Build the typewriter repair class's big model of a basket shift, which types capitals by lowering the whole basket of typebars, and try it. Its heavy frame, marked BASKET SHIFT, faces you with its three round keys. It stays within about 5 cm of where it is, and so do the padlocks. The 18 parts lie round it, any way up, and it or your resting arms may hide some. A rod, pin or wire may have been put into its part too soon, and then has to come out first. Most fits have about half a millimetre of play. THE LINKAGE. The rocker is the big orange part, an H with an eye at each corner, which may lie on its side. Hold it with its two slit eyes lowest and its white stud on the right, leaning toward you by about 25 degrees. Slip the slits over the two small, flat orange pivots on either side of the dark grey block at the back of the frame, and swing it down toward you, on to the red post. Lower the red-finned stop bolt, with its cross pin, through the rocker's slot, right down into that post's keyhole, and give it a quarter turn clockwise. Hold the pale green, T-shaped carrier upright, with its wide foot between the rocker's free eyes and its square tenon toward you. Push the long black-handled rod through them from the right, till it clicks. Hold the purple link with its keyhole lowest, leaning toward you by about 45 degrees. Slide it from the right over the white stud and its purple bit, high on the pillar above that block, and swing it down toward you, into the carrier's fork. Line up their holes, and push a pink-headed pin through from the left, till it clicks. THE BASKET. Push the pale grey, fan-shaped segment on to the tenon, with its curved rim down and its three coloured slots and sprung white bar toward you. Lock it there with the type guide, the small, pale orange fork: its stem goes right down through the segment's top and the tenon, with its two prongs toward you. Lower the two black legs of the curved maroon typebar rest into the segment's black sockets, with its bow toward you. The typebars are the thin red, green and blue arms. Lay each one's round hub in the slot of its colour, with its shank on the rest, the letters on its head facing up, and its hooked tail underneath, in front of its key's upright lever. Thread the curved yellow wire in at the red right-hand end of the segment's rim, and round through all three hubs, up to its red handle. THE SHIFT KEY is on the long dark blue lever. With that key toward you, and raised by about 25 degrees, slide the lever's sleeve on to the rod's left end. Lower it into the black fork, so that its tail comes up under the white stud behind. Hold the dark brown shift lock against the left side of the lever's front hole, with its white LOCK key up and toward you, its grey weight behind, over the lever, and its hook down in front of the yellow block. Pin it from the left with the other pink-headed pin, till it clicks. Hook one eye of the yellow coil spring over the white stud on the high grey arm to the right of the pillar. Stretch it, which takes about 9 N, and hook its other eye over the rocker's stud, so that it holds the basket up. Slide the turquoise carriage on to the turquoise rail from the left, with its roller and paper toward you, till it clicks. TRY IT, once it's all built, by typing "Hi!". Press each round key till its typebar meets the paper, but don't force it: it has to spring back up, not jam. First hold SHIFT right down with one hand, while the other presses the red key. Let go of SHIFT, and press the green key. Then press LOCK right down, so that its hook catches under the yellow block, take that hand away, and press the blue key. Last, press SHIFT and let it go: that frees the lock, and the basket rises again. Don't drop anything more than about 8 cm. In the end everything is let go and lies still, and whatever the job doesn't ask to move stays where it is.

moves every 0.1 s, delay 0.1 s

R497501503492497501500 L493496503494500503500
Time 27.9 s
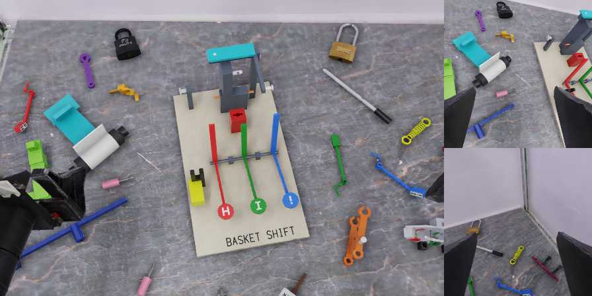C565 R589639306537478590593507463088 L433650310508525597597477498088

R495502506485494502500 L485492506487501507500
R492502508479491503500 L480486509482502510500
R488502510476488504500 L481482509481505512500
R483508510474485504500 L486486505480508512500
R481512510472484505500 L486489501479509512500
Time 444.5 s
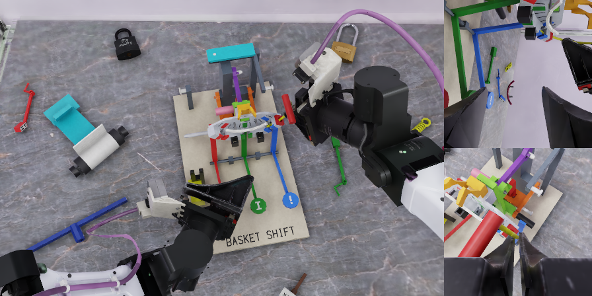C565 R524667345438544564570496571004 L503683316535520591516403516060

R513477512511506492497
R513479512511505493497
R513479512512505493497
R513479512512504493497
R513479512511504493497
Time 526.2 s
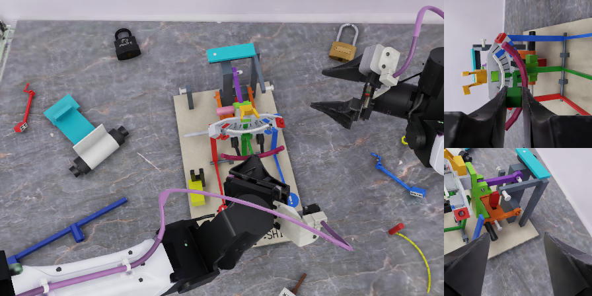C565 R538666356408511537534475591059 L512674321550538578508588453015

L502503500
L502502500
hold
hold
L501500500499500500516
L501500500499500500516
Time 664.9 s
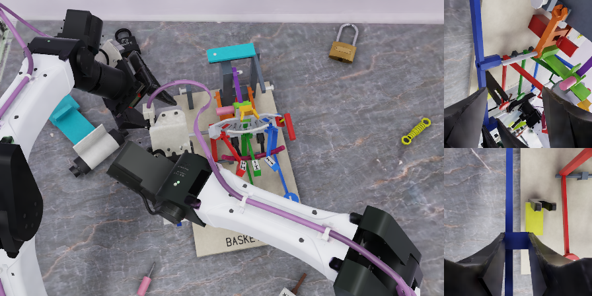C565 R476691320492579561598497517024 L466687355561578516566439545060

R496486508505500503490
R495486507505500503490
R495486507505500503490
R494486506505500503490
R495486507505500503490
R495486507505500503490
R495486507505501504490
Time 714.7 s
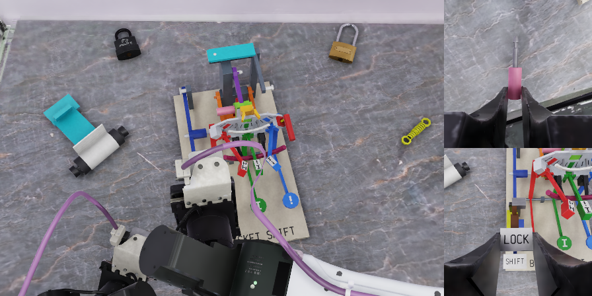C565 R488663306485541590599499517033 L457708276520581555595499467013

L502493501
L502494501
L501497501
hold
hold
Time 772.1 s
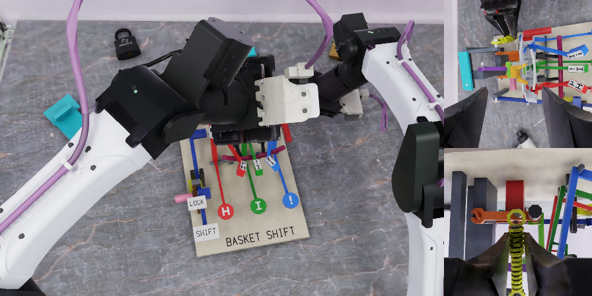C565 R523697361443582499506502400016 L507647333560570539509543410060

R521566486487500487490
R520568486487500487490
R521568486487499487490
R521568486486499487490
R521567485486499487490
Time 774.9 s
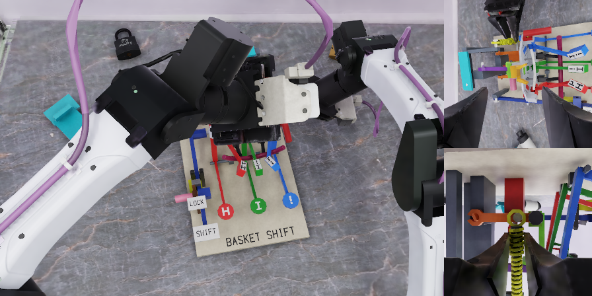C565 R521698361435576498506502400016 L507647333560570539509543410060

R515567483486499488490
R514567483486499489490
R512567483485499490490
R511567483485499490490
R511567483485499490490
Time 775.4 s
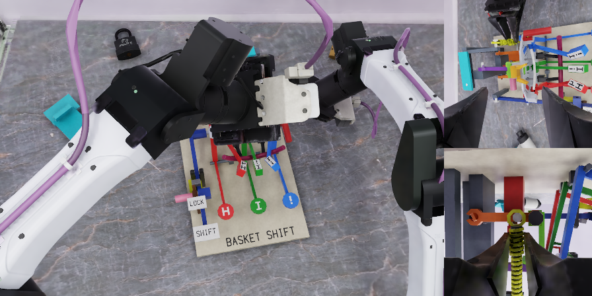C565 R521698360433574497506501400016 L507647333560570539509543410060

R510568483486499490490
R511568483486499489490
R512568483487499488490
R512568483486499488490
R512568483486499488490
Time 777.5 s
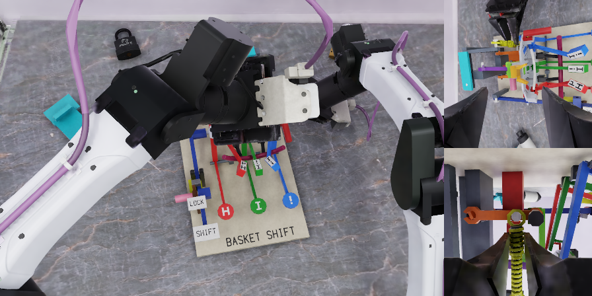C565 R519697360429570496506501400016 L507647333560570539509543410060

R501504500
R501507500
R501508499
R501509499
R501509499
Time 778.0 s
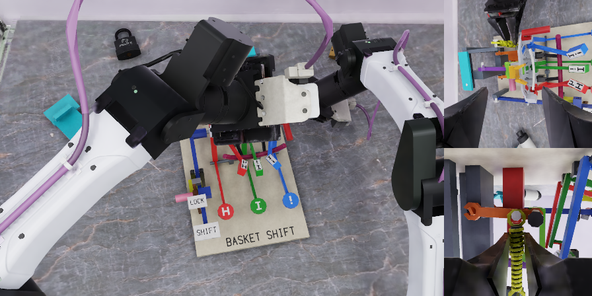C565 R519697360429571497506501400016 L507647333560570539509543410060

R503508500
R504506500
R503505500499500499490
R503504500
R502503499498499500490
R502502499
R502501499
R501501499
R501502499
R501502499
R501502499
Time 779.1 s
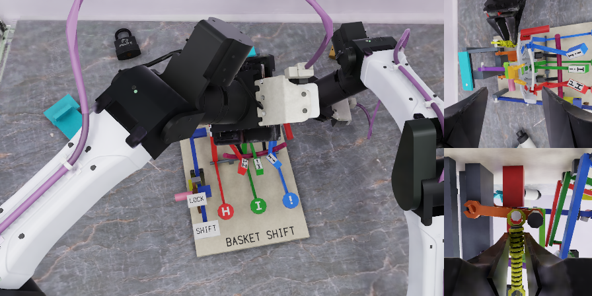C565 R519696360429571497506502400016 L507647333560570539509543410060

R502503499
R502503499
R501503499
R501503499
R501505499
R501506499
R501506498
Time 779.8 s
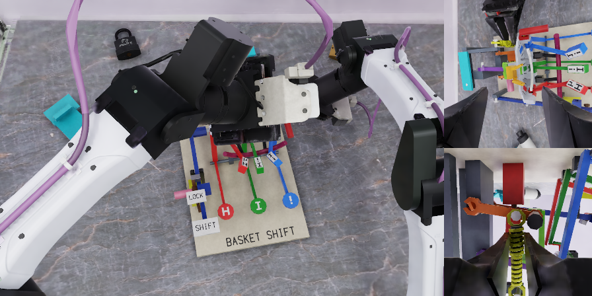C565 R519695360429571496507502400016 L507647333560570539509543410060

R500505498
R500505498
R500505498
R500504498
R500503498
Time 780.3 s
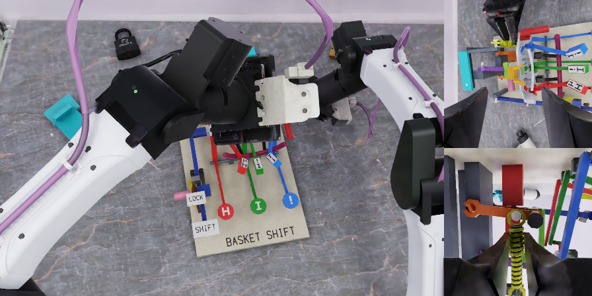C565 R519696360429571496507501400016 L507647333560570539509543410060

R500502499
R500502499
R500502499
R500502499
R501502499
R500502499
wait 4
R500494500500500502490
R499488502502500504490
R499488502502500504490
R498488501502500504490
R498490501501499503490
R498492500501500503490
R497494499501499502490
R496496498
R496497498500499501516
R497499498500499501516
R499499499500499501514
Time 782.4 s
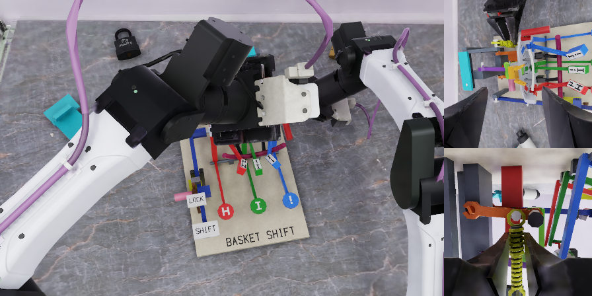C565 R519697360429570494507499400029 L507647333560570539509543410060

R499497501
R499496502502500501500
R499496502
R499496502
R499495502
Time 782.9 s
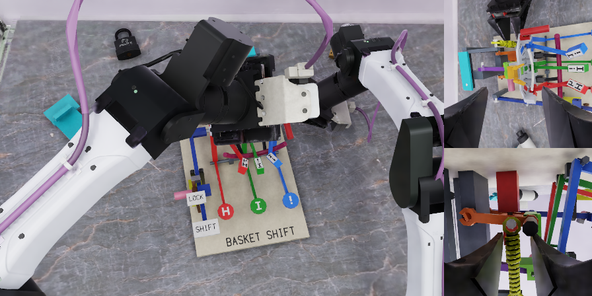C565 R519698359429570492507496400030 L507647333560570539509543410060

R499493504504499500500
R499493504504499500500
R499493504504499500500
R499493504504500500500
R499493504504500500500
R499493504504500500500
R499494504503500500500
R499494504503500500500
R499494504503500500500
R499494503503500500500
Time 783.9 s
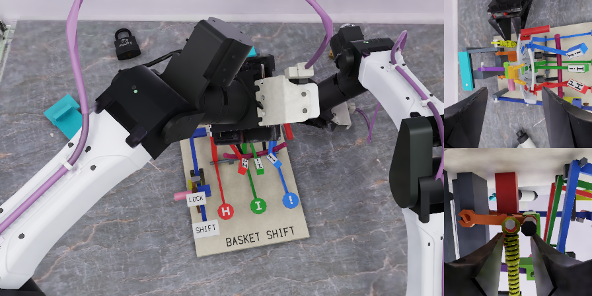C565 R519698359429570493507497400030 L507647333560570539509543410060

R499495503
R499496502
R499496502
R499496501
R499496501
R500497500
hold
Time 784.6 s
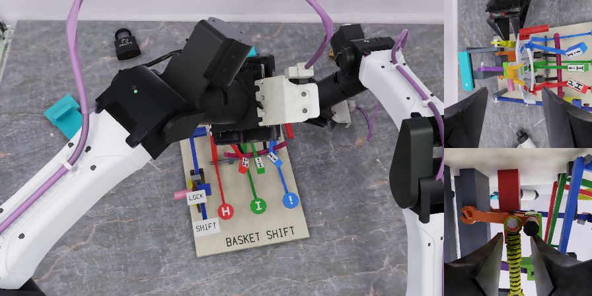C565 R519697360429570494507499400030 L507647333560570539509543410060

hold
hold
hold
R503496500 L486504504501499498487
R506491500500500501500 L472509508501497496487
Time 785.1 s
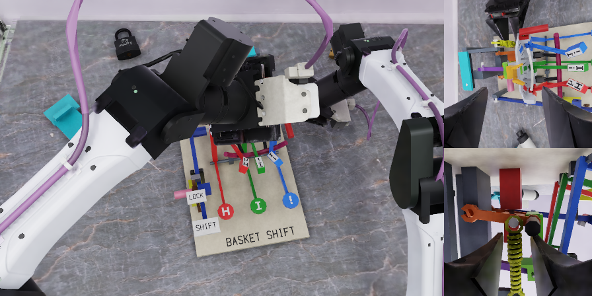C565 R519697360429570494508500400030 L507647333560570539509543410056

R508487501 L460511510502496494490
R508488499499500502500 L468499511504496493500
R510486498 L472493512507498491486
R514485497498500502500 L475496511508499491486
R517482497498501503500 L469507510506499492490
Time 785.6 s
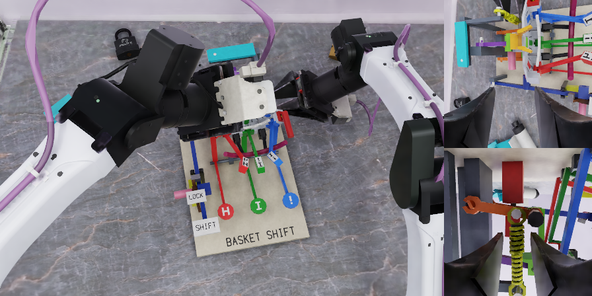C565 R520694360429571495509501400030 L494653336560567543517542411034

R519482498499501502508 L463510513506498492488
R519482497500501502508 L463507515507498491488
R517481498501501502506 L466507513507499491492
R519478500504502500515 L467507513507499490500
R521474502507503498514 L467508513507499491500
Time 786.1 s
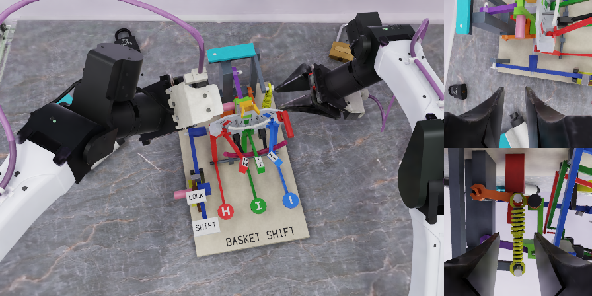C565 R525689361429571498507504400042 L476660340561562550527543414022

R524472504510504497510 L468509512507500491500
R523471505512505496509 L468509512508500491500
R521473506513506495509 L468510512508500491500
R519478507513506495506 L468510511508500492500
R515480510513506495500 L468510512508500492500
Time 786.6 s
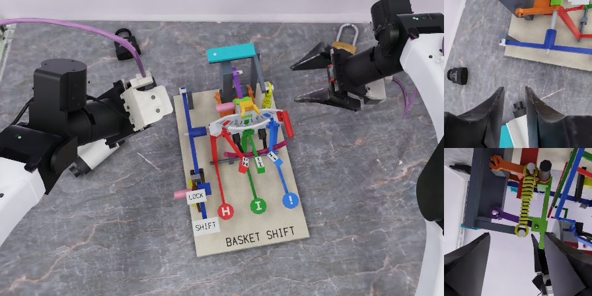C565 R532676363434574513503521402059 L460668344562555557538543418022

R512481511513507495500 L468511511507500492500
R511481512513507495500 L467512511507501492500
R508480512514508494500 L467513510507501493500
R506478514515508494500 L468516510507501493500
R504478514515508495500 L469521510505501493500
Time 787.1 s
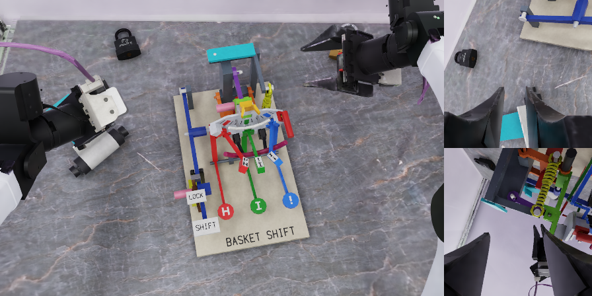C565 R535665366441574532499539408059 L444673348562546564547544423022

R500478515515508495500 L469525510504501493500
R495479515515507495500 L468525510504501493500
R492479515514507495500 L468524509505501493500
R490478516515507495500 L468523509505501493500
R489477517515508495500 L468523508506500493500
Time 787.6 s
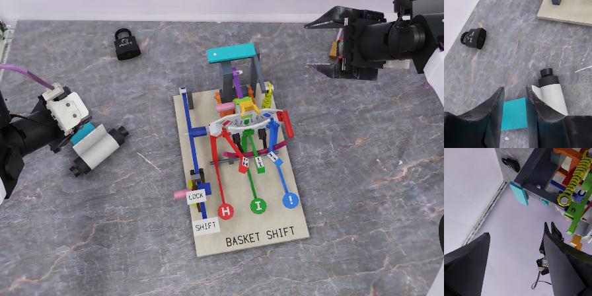C565 R533655369450570550497556417059 L429683353561539569554542427022

R488477517516508494500 L469523508505500493500
R485476517516509494500 L469524507505500493500
R483475518517509494500 L468524508505500493500
R484475518516509495500 L470522507505500493500
R490480517513507497500 L480516504504501495500
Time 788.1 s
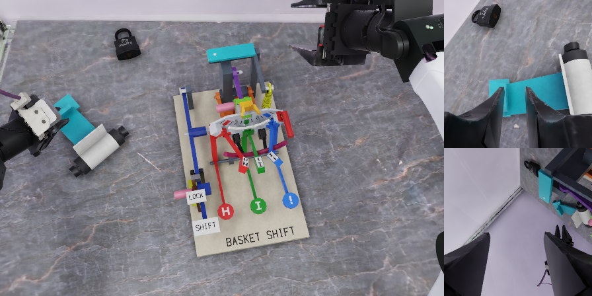C565 R525646372459564565497570429059 L414693356560532574562541433022

R491481517512507498500 L485511503504502495500
R491480516512506498500 L488508503503502496500
R489478515512506499500 L487510503502502495500
R487478514511504499500 L487510503501501495500
R490480513510504500500 L489506504502501496500
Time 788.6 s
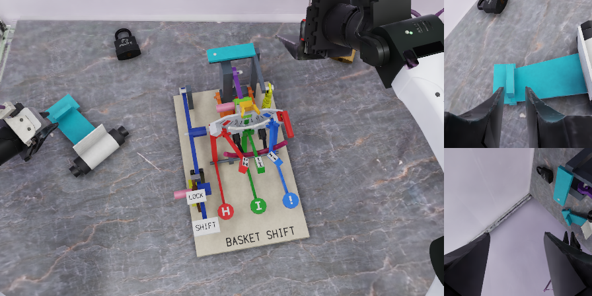C565 R520642374464559572498577436059 L408699357560528575564540434022

R493483514509504500500 L491503504502501497500
R494489514508504500500 L492502504502501497500
R494491513507503500500 L492503504501501496500
R493490513507503500500 L492505503501501496500
R493490512506502501500 L492505503500501496500
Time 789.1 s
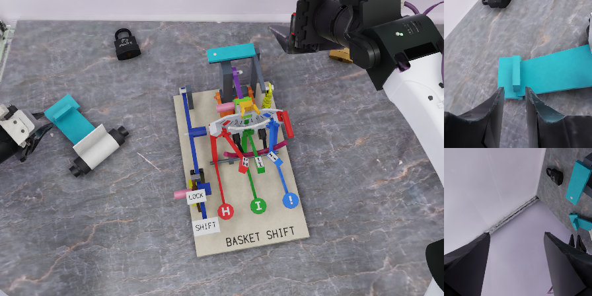C565 R517638375467556576498580441059 L405700359559526576565541436022

R495492512506502501500 L495504502500501497500
R496496512504502501500 L497501501500501497500
R498499512503502501500 L499500500500502497500
R498500511503501501500 L499501500500502497500
R497501511 L499501500499502497500
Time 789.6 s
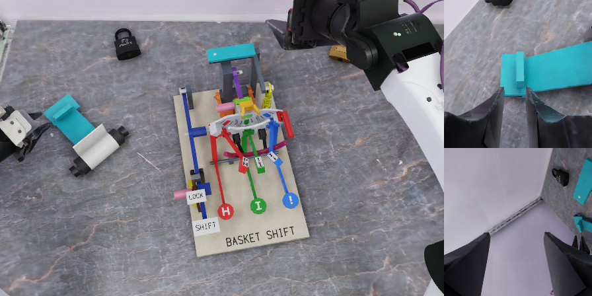C565 R517636375468553578497582443059 L404701359560525576565541436022

R497502511 L499502500499501497500
R497503510
R498504509 L501503498
R498506506 L501501499
R499504503
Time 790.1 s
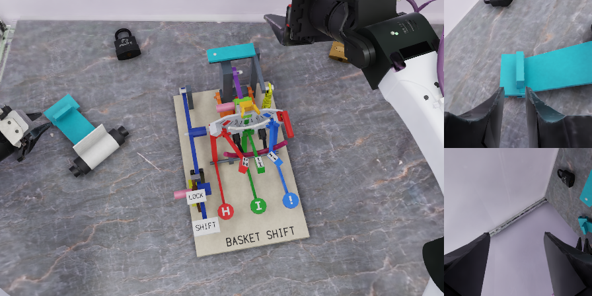C565 R516636378468551580496583445059 L403701359561524576565539435022

hold
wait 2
L502502502
L504503503
L505505505
L505504505
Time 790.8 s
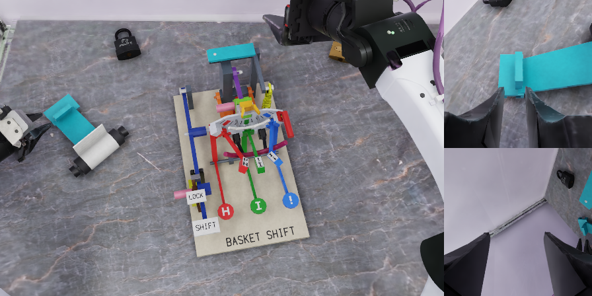C565 R516636378468551580496583445059 L403701359561524576566538435022

L505505506
L506505508
L507505508
L507506509
L506506510
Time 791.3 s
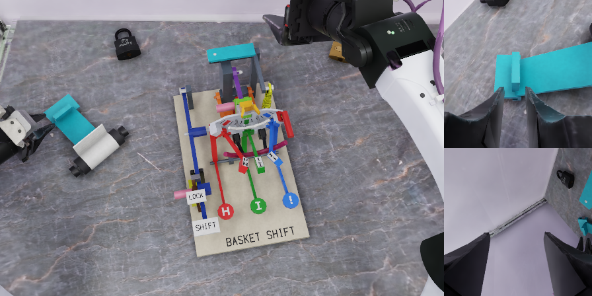C565 R516636378468551580496583445059 L405704360562523575566537434022

L505505510501499503500
L505505510501499503500
L505505510501499503500
L505505510501498503500
L505505510501498502500
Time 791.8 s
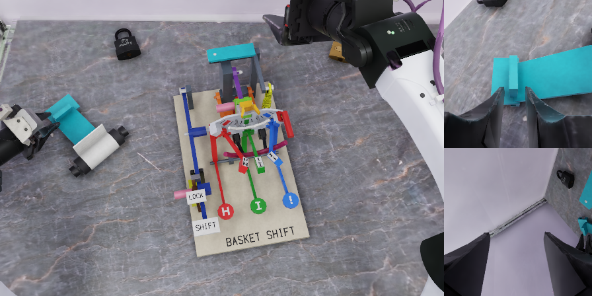C565 R516636378468551580496583445059 L406705362562523575565537434022

L506504511501498502500
L505502510501498502500
L505501511501498503500
L505501511501498503500
L505501510501498503500
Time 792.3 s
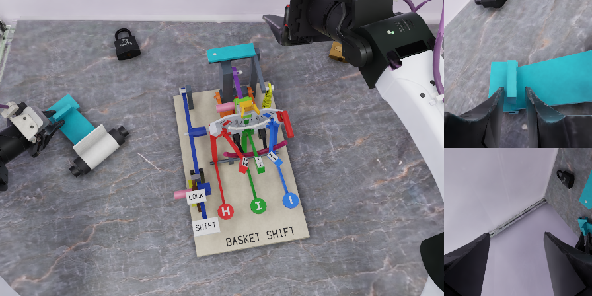C565 R516636378468551580496583445059 L408706364562523575565537434022

L506503510
L506503510
L505503510
L503502508
L502501506
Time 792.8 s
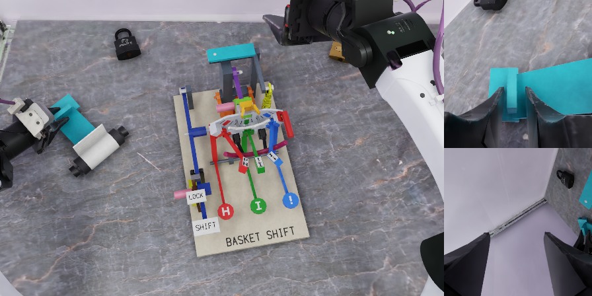C565 R516636378468551580496583445059 L410707366562524575565537434022

L501500505
L501500505
L501500505
L501500504
L501500503
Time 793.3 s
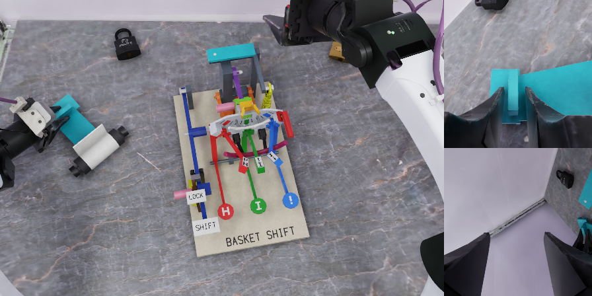C565 R516636378468552580496583445059 L410707367561524575565539435022

hold
hold
hold
hold
hold
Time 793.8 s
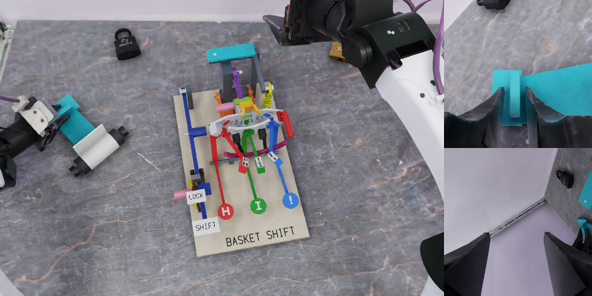C565 R516636378468552580496583445059 L410707368560524576566539436022

L499500499500500499478
L497500499500500499478
L497491499500500499487
L498482499501500500491
L498473499501500500491
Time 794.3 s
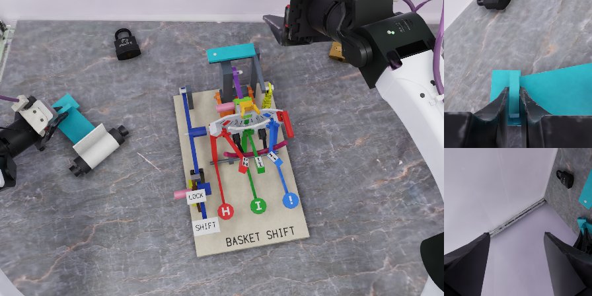C565 R516636378468552580496583445059 L410707368560524576566538436010

L498465499501500500491
L497465499
L497469501503500501491
L497478500503500501491
L498485499
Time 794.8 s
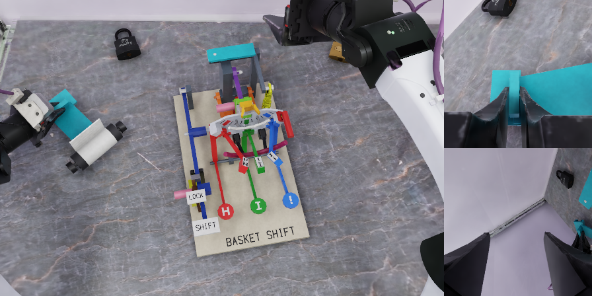C565 R516636378468552580496583445059 L410702368560525576566537435010

L497485499
L497484500
L498485500503501501491
L499487501503501501491
L500492501
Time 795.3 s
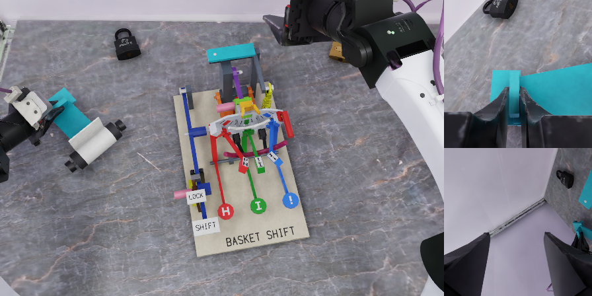C565 R516636378468552580496583445059 L410699367560524576566538436010

L500497500
hold
hold
L514494500499505499491
L528487501497508497491
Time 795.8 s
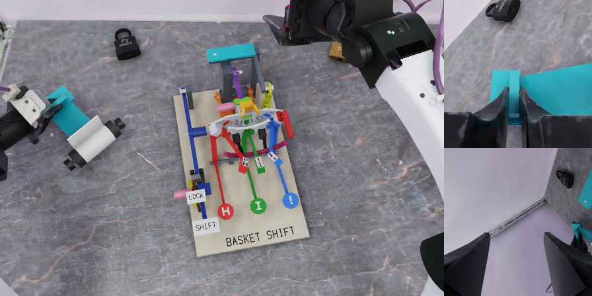C565 R516636378468552580496583445059 L410699368560524576566538435010

L540480502496511496491
L536482501497510497491
L539483500495511496491
L538486498492510495491
L541486498491511494491
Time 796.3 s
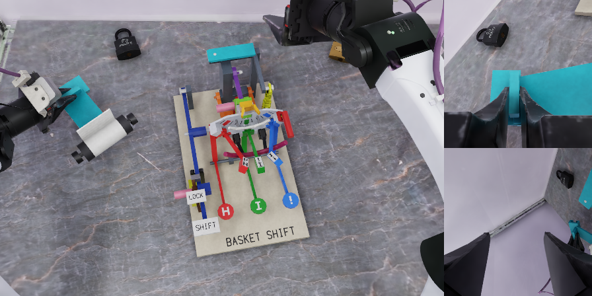C565 R516636378468552580496583445059 L421691370569525568559535428010

L547483497490512494491
L549481496490513494491
L546481496489512494491
L546482496488512494491
L546483495487512494491
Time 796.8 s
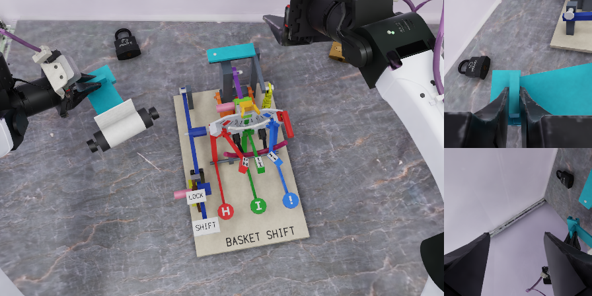C565 R516636378468552580496583445059 L437682371579526556549528418010

L545485494487512494491
L546487493486512494491
L546491493485512495491
L545494493484512495491
L545498494483512495491
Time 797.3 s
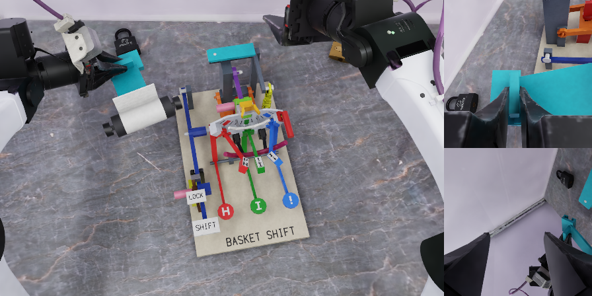C565 R516636378468551580496583445059 L453669373587525542537523410010

L545503494481512495491
L538509494481510496491
L537508494482510497491
L534507493482510497491
L529508494484508498491
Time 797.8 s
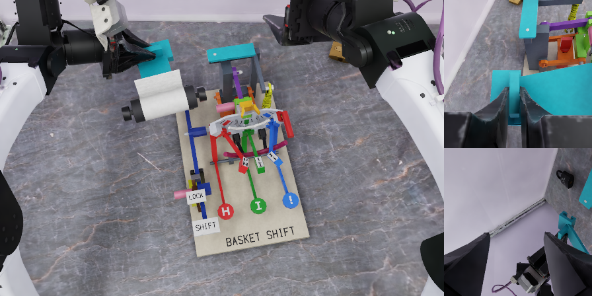C565 R516636378468551580496583445059 L466662374592526529526514404010

L527510493485508498491
L523514492485507498491
L521514494486506498491
L519517495487505499491
L518519495489504499491
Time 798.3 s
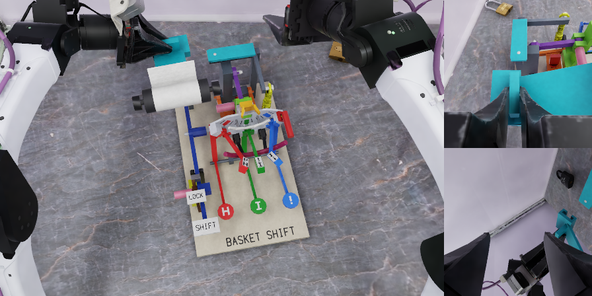C565 R516636378468551580496583445059 L473659374594526521520508402010

L517520496490503499491
L516521497491502499491
L516522499491502499491
L514521500492501499491
L514522502493501500491
